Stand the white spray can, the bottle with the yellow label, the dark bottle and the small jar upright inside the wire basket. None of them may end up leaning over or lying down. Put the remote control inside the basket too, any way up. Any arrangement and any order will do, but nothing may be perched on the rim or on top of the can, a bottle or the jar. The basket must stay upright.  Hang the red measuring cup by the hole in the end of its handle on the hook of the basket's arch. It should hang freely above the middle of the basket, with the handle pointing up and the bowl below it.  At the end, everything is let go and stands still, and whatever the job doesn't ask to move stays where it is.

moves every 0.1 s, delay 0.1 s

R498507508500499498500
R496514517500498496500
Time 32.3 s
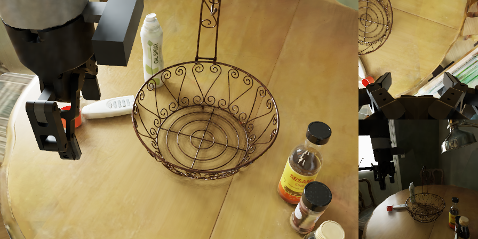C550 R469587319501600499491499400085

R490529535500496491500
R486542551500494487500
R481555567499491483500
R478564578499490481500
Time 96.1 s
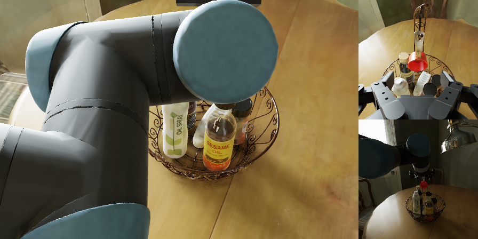C550 R509591360504564577600499496075

done
